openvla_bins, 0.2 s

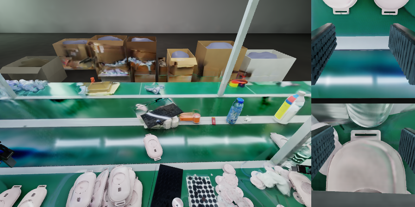R 735 337 678, 10 37 92, 98 13 -16, 62. L -610 243 543, -1 80 60, -100 0 -2, 51. Base. Camera 736, 1 -79 -61

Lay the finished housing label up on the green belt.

129 128 130 128 128 128 186 128 128 128 128 128 128 159 128 128 128
